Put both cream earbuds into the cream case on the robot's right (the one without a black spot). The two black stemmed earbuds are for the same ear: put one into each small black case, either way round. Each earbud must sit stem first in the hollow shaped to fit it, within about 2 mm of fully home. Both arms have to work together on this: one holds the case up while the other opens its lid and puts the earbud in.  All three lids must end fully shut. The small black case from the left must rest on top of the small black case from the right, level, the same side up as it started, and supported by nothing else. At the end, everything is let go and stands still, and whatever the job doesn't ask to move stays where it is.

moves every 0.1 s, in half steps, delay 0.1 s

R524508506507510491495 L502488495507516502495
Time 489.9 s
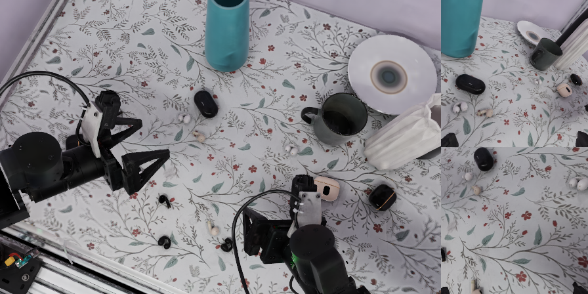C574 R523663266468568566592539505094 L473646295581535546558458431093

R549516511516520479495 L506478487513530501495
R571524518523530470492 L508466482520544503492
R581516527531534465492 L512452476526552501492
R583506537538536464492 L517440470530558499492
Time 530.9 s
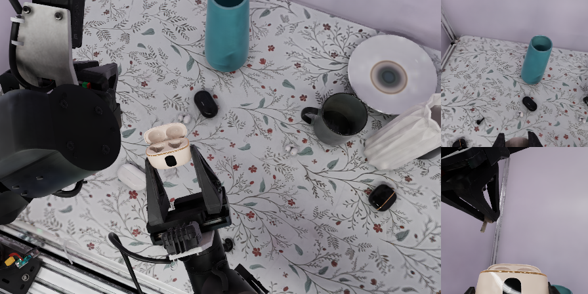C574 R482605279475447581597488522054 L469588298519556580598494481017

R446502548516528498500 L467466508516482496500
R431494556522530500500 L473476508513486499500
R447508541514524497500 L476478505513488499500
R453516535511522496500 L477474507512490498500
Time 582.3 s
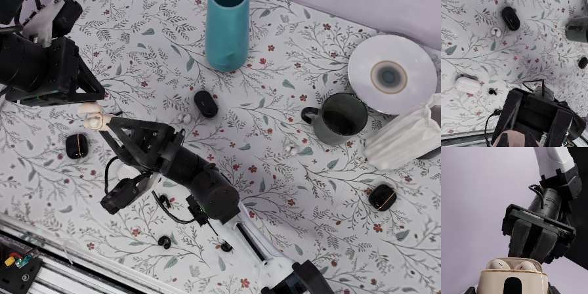C574 R459619292429436529560424476054 L458616300549587506587452493012

R502494499 L483490466
R502496499 L485492467
R502494499 L487492471
L487492477
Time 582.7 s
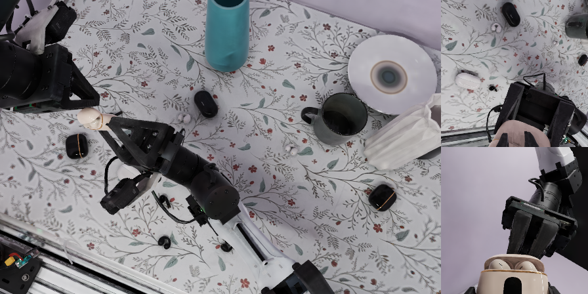C574 R459618292429435529560424476054 L457616298549587506587452493012

L477482485
L467472491
R501504502 L457462495
R500504500 L452452499
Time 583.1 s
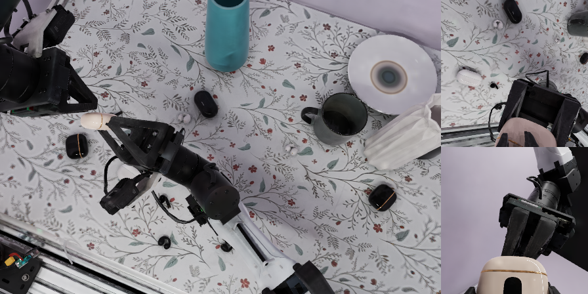C574 R460617291429435528560424476054 L456615297548587505588452494012

L463462497
R498504501 L475482490
L486496486494506502500
L491498488496506501500
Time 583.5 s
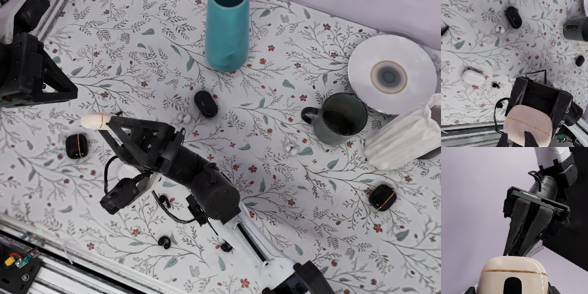C574 R460617292430435529560424476054 L452610298549587507587451494012

L493496492
L493494492
L493492494
L495494498
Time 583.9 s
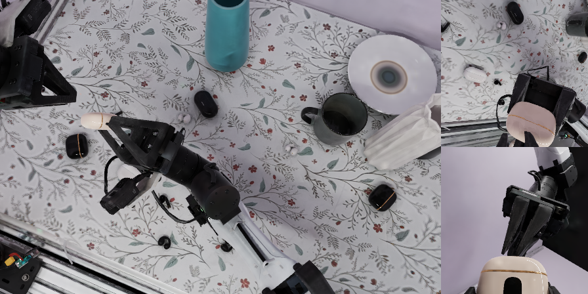C574 R460617292430435529560424476054 L451610297549587505587452493012

L497496499
hold
hold
hold
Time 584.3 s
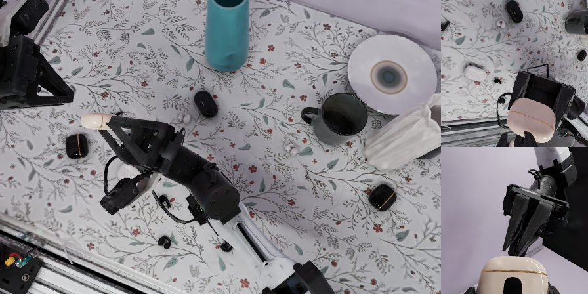C574 R460617292430435529560424476054 L450610297549587505587451492012

hold
R516514498485502499500 L490524502507512502540
R535524497470506499500 L478550504516524503540
R554534495454508498500 L468572506523536504540
R569516489452512503500 L467572508530542499519
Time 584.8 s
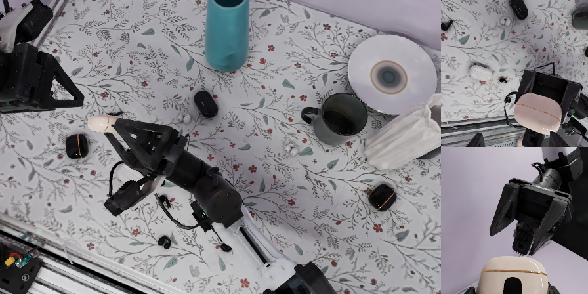C574 R462625292427443539556418485054 L447618296546589501588455486057

R579504489453514511500 L473562512537548497512
R586510491452516514500 L476562516539550496500
R589526492451516517500 L477566517541552495500
R592540493449518517500 L477568517539552496500
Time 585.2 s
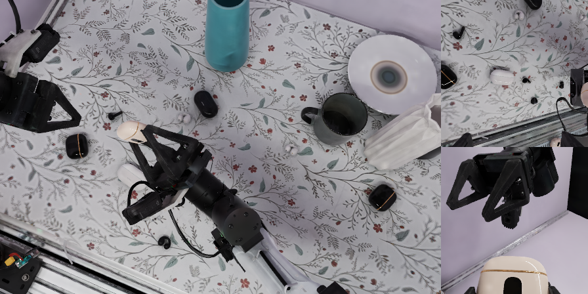C574 R473627290432454558557418501054 L441629296545589502583459463069

R567530496465514515500 L487544516532538494500
R568528493466514517500 L489542515532538494500
R572530492465514520500 L487546516532540494500
R562528489470510516500 L486542509526534496500
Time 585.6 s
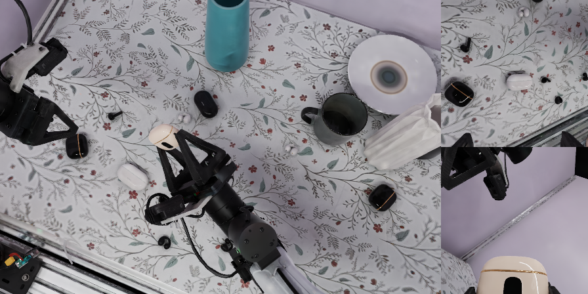C574 R483633289440464572562422512054 L437638298546589504574464444069

R569526489471512520500 L485546510527534498500
R573530489470512522500 L486548509529538498500
R565534486471510520500 L486544508525532497500
R570534486470510522500 L482548509525534497500
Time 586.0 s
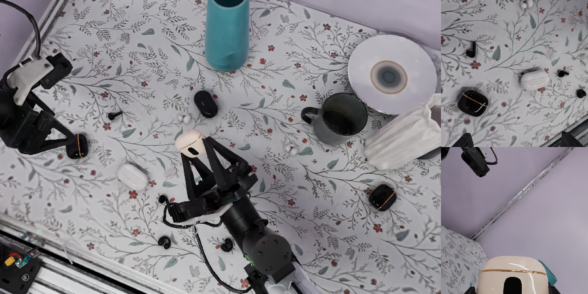C574 R492638288448471580567428518054 L434645298546589505566469432069

R573532485471512524500 L483550511526536496500
R566530483472510523500 L485548506525534497500
R573536483471510524500 L485550506527536498500
R575540484471510526500 L486548508529538498500
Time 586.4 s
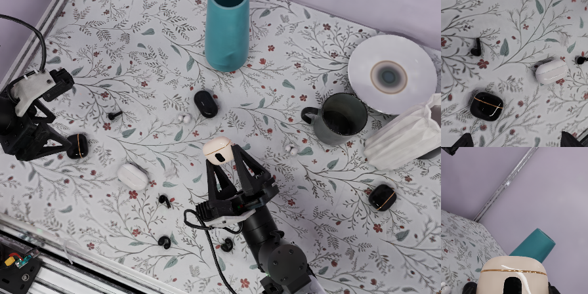C574 R502643287456478587575438522054 L430653299546589505556476421069

R569540485472510523500 L486544508526534496500
R573544483471510526500 L483548506525534497500
R572544481470508528500 L484550508527536498500
R568544481471506526500 L485550506525534497500
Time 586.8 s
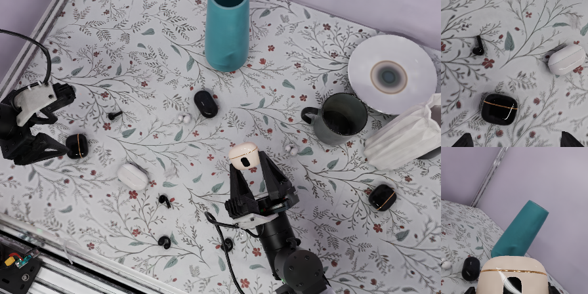C574 R513649286465487593583449524054 L426661300546588507543484411069

R572546481469508527500 L482554505525536499500
R572548481465508526500 L483558506525538499500
R562546478468506523500 L484554504523534498500
R565548480464506522500 L493540503516526498500
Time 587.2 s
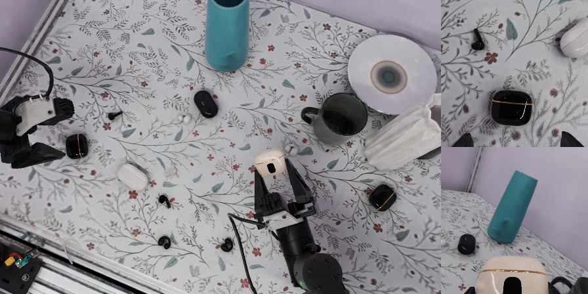C574 R527655284474499596590464524054 L422670300547588508527495404069

R564554478459504522500 L501520502509516496500
R552552478464500518500 L506510500507510495500
R553558476460500517500 L507510495501506497500
R550566475458498518500 L504510494
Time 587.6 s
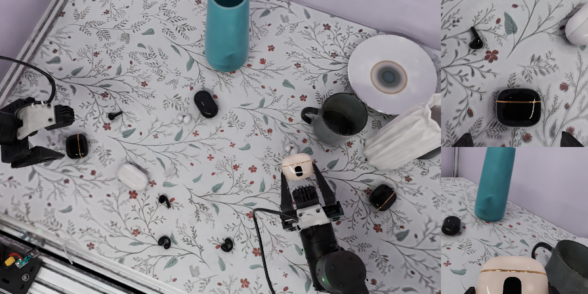C574 R537658284480509598594475522054 L422671302548587510521500402069

R539564472461496515500 L503510490
R541562472461498515500 L503510490
R530560472463496514500 L503508490
R530560472463496514500 L502504495
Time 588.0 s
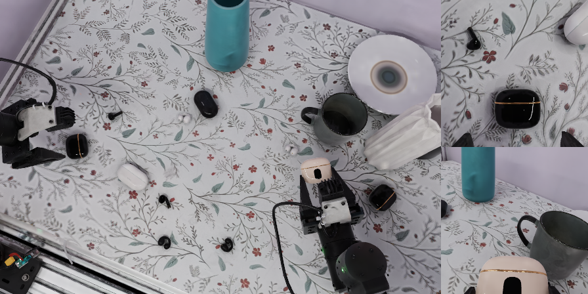C574 R546664283483524596597485521054 L422672301548587509520499402069

R526554473466496513500
R513548474474494510500
R505542474478492510500
R502536478482492509500
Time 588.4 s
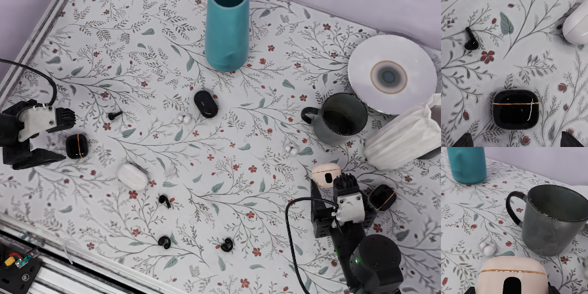C574 R552668281484534593598491520054 L422672301549587509520499402069

R505532479484494508500
R505528479484494508500
R503524480486494509500
R504524481486494509500
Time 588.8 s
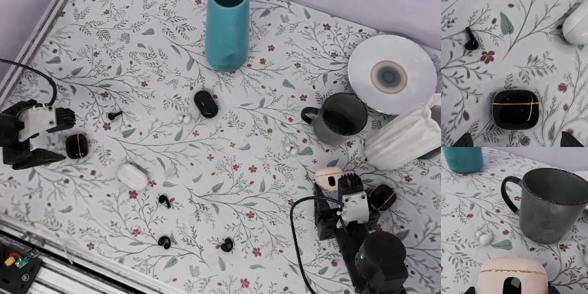C574 R554671280485539591598494519054 L422672301549587509520499402069

R503522484488494509500
R496518484490492508500
R491514486494492507500
R487508488496492506500
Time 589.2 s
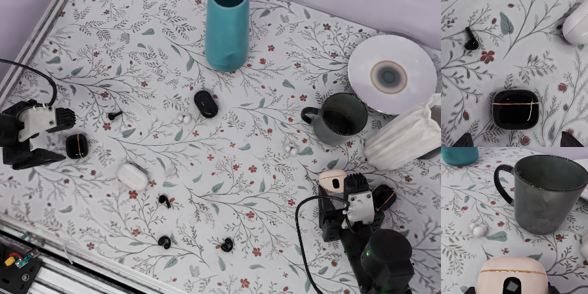C574 R556673279485543589598497519054 L422672301549587509520499402069

R488506490498492505500
R488506490498492505500
R488506490498492505500
R490504491498494505500
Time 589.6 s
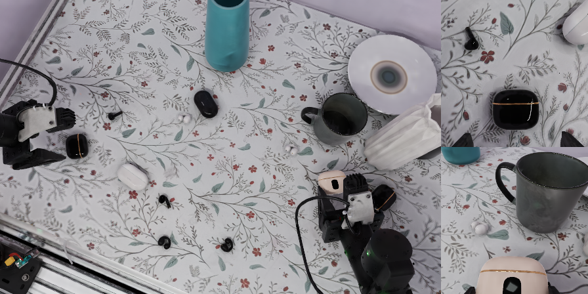C574 R556673279483544588598498520054 L422672301549587509520499402069

R495506491
R497506493
R500506494
hold
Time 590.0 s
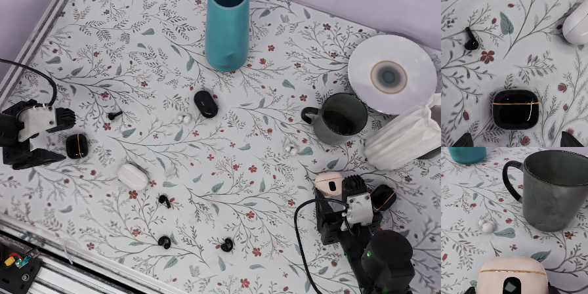C574 R555673278480544588598500522054 L422672301549587509520499402069

hold
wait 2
R503516501 L507520502
R503532501 L514540503500498500500
R503546503 L521558505
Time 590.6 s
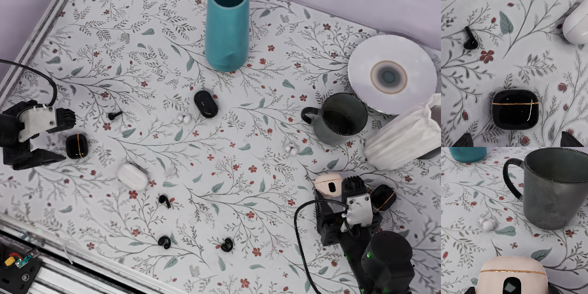C574 R555674278480543588598500522054 L422675300548587508520498402069

R503564501 L526562512
R503554501 L521542522508496499500
R501534504 L514524527512496498500
R500516506 L510510526512496498500
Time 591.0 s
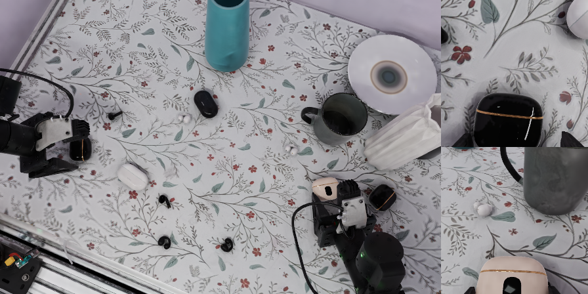C574 R555681277480546587598500522054 L425683298548587505520494402069

R500512506 L507508523511498500500
R501518504 L505506518509498501500
R501520502 L504504511507500502500
R500518500499500498522 L502502510
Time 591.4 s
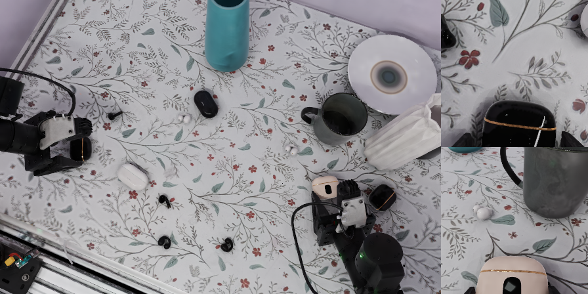C574 R555681278480543588598500522054 L425685300549587508521497402069

R500518500499500498522 L502500510
R502518499497500499516 L502498510
R501522497 L501500508
R500522496 L500500506
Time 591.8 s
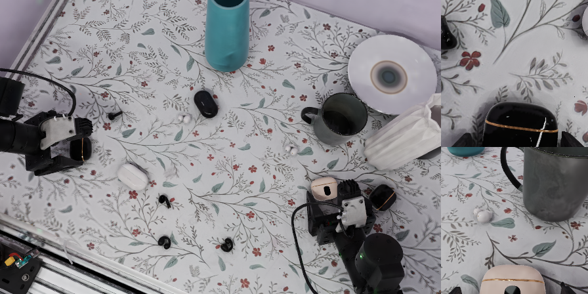C574 R555681279480542589598500522075 L426685300550586509521498402069

R501514497 L500500506
R500506500
R502478495 L499500503500498500495
R503454490 L500500500500500500495
